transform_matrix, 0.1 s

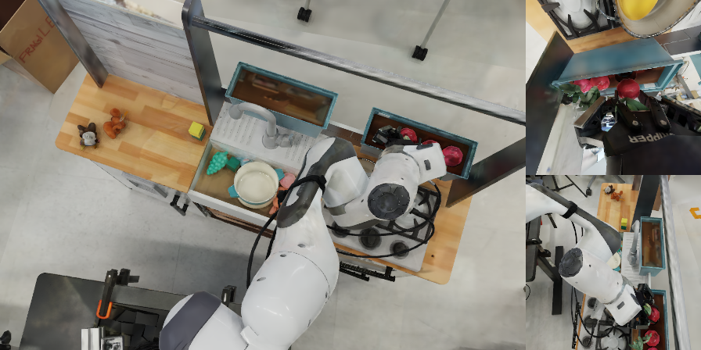R 784 -459 195, 62 -24 -75, 36 93 1, 48. Camera 394 -206 1267, 22 5 -97, 19 -98 -1
matrix: -0.693 0.365 0.621 0.784 0.276 0.931 -0.239 -0.459 -0.666 0.006 -0.746 0.195; gripper: 0.048

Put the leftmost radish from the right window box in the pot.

matrix: -0.695 0.380 0.610 0.763 0.291 0.925 -0.245 -0.450 -0.658 0.008 -0.753 0.213; gripper: 0.007
